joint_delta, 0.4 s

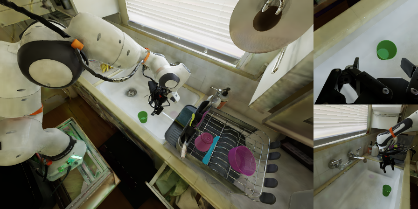R joints -20 33 -1 -99 6 99 13, 479 -163 207, -49 28 -82, 59 81 -7, 88. Camera 198 -474 837, 44 40 -81, 67 -74 0

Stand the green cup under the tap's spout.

R503626525617513430468500
